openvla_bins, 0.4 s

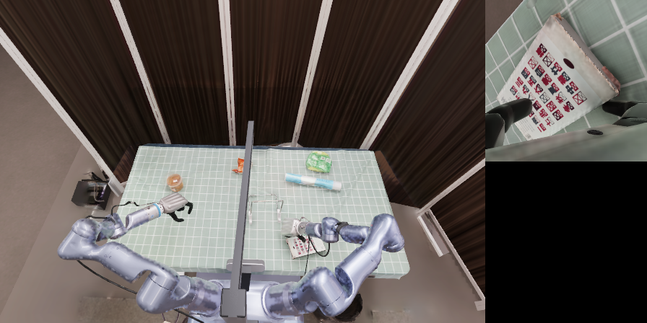R 251 356 1244, 44 70 56, -73 -9 68, 67, tips 3 89 124, -5 144 138, -12 84 79, -28 86 69, -45 90 61. L -251 242 1187, 41 74 54, 60 -66 45, 32, tips -6 95 116, 11 125 142, 15 85 84, 32 86 77, 52 89 73. Camera 1269, -2 -57 -82

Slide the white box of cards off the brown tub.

130 151 112 128 128 128 199 128 128 128 128 128 128 128 128 128 128 128 128 128 128 128 128 128 128 128 128 128 105 128 128 128 128 128 128 128 128 128 128 128 128 128 128 128
